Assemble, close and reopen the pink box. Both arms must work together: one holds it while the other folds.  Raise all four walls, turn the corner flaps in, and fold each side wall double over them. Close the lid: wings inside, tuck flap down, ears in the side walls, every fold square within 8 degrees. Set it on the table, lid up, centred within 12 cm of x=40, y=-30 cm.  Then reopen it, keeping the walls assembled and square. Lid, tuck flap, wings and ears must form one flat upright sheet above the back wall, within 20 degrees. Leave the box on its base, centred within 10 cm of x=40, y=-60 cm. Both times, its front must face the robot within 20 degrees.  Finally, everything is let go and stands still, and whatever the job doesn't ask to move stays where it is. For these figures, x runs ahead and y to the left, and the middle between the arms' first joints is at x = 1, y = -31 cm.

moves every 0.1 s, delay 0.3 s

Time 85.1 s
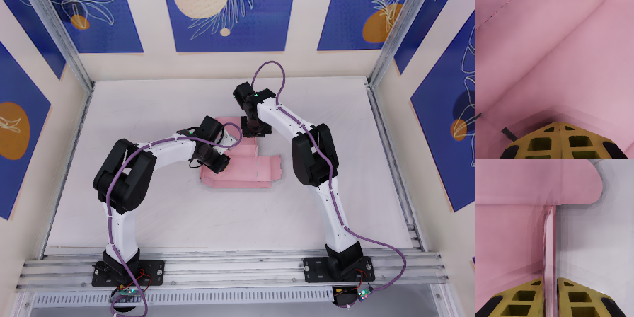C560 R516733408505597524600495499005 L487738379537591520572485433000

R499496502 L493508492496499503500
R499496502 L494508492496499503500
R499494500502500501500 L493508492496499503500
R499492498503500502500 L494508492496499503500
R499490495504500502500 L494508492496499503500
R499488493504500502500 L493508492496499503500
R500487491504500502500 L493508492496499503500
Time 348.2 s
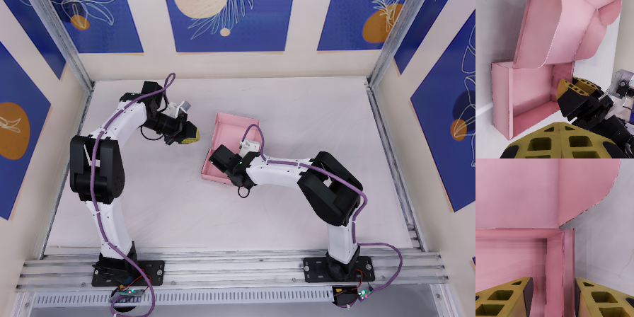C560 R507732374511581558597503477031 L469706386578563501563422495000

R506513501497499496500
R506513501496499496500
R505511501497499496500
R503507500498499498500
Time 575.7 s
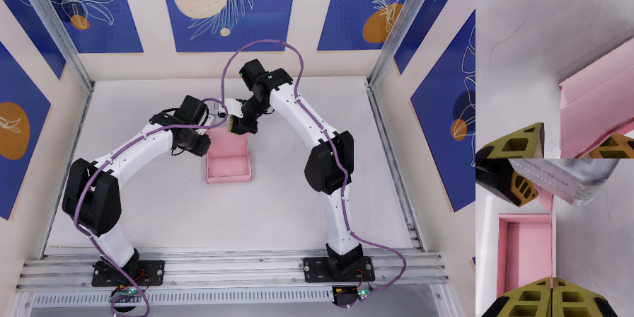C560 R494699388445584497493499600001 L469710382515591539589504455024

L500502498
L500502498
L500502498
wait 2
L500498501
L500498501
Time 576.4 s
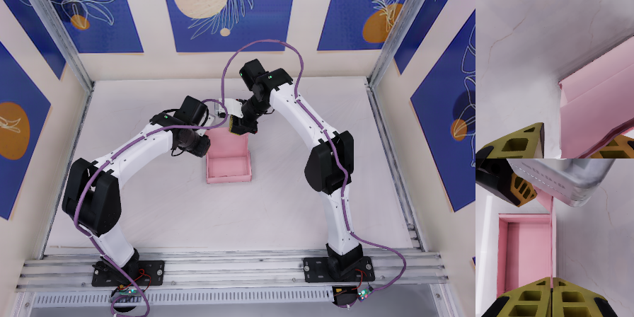C560 R494699388445584497493499600001 L469711382515591539589504455024

L501498501
L500498502500507500500
L498498502500513500500
L498498503500520501500
L496498504501523502500
L496498504501525502495
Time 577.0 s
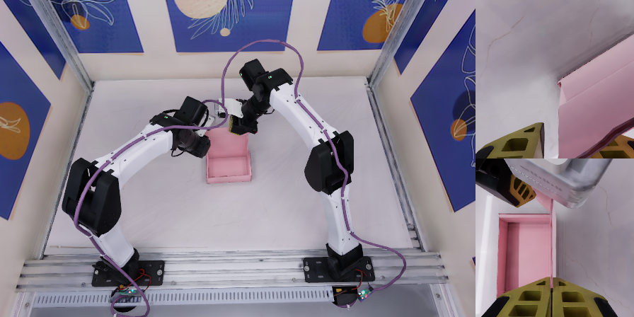C560 R494699388445584497493499600001 L469711381516591538589504454024

L498498504501527502495
L498498504500527502494
L500497505500528502500
L501496506501528502500
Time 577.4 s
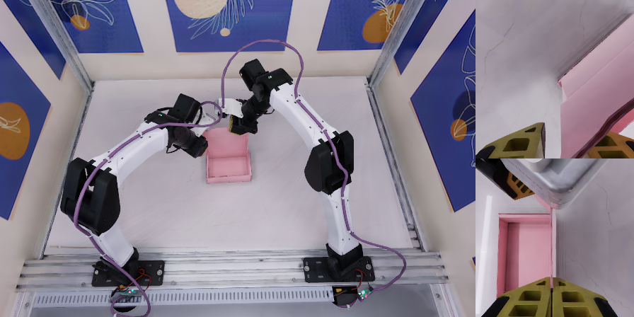C560 R494699388445584497493499600001 L468711382522591534579504438021

L500495505501528501500
L500496505500528501500
L499496505500528501500
L500497504500528501495
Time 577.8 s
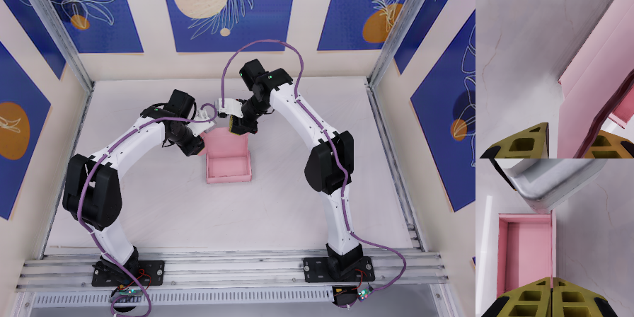C560 R494699388445584497493499600001 L467711383528592528562505422017

L500497502499528501495
L500497501499528501495
L500498501499528501500
L499498500499528501500
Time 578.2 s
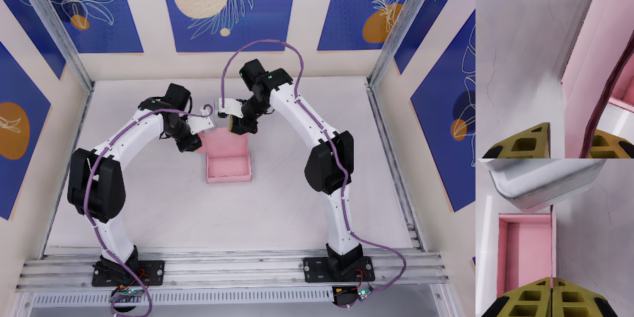C560 R494699388445584497493499600001 L466711385532592521541507409014

L499499499498528501500
L499499498498521501500
L499499496498514500500
L499499494497508499500
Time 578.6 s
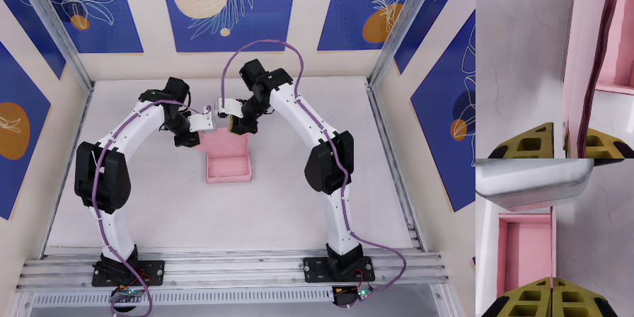C560 R494699388445584497493499600001 L467711387535593514518508402010

L499498496497505499500
L499498498498503499500
L499498499498503499500
L499499499498502499500
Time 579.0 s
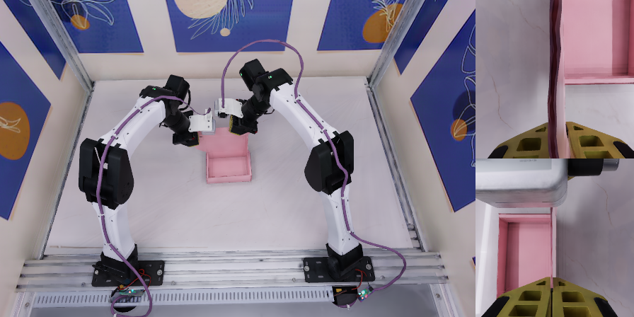C560 R494699388445584497493499600001 L467711387535593510506508401010

hold
hold
hold
hold
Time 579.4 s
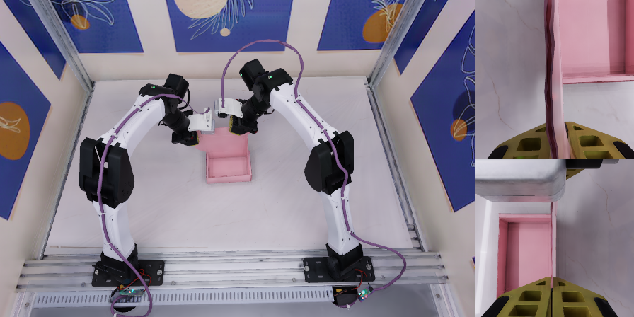C560 R494699388445584497493499600001 L466710387536593508504507400010

hold
hold
L500500501500500500495
L500500501500500500495
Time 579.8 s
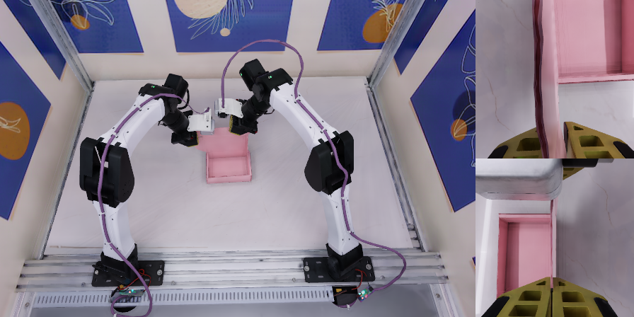C560 R494699388445584497493499600001 L466710386536593507503506400010

L500500501500500500495
hold
hold
hold
L500500500500500500507
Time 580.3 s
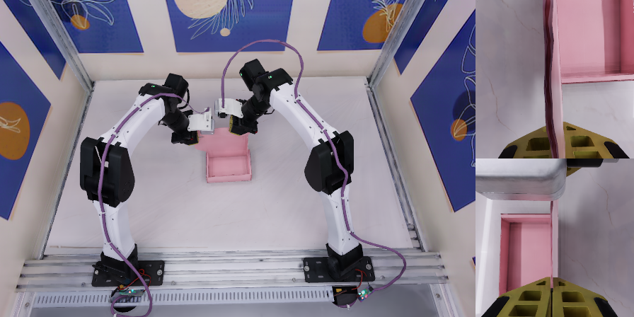C560 R494699388445584497493499600001 L466710387536593507503506400001

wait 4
R500500501500500500521
R500501501500500500521
R500500501500500500513
hold
hold
hold
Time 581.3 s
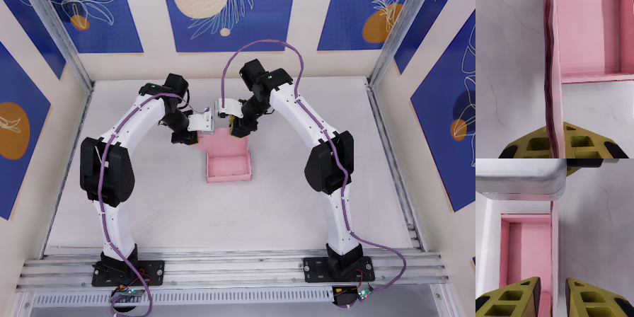C560 R494699388445584497493499600021 L466710387536593507503506400001

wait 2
R512482501
R524464501
R524467500500507500500
R520486496496514499500
R513505488493519497505
R508502491496523498505
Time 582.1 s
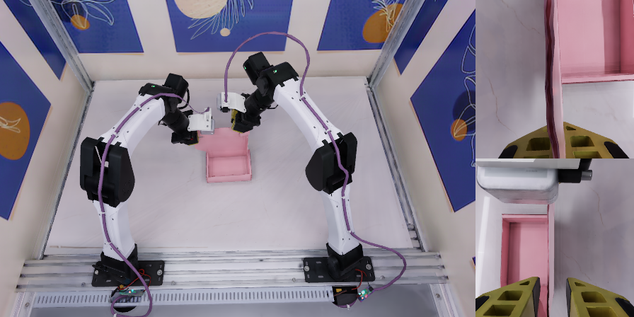C560 R497691389444583501495495600021 L466710387536593507503506400001

R504492499502526499505
R502487505505527500500
R501488507505528500500
R503492508504529500500
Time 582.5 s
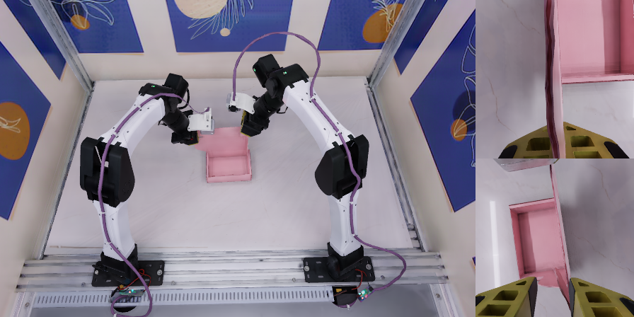C560 R503692385448585501511505599026 L466710387536593507503506400001

R504494508504530500505
R505494508504530500505
R505492508505530500506
R505491508506530500500
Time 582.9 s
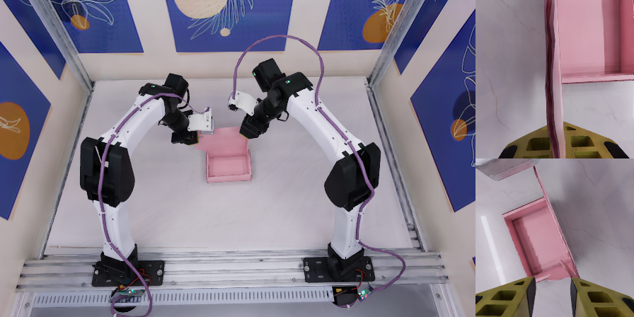C560 R504691383451586513534505594029 L466710387536593507503506400001

R504493509506530500500
R503494510506530500500
R503496511506531500505
R503497511505531500505
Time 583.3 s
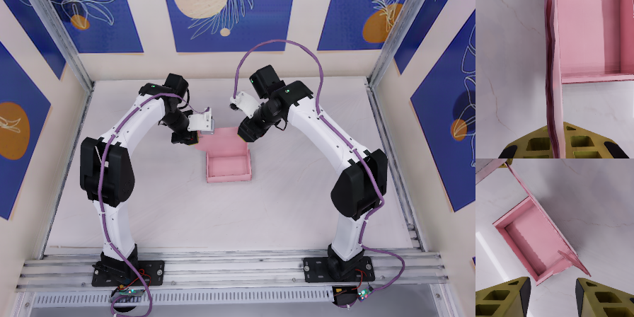C560 R505691382458588524557505582035 L466710387536593507503506400001

R504496510506531500505
R504495510506531500500
R505496509506531500500
R505497509506532500500
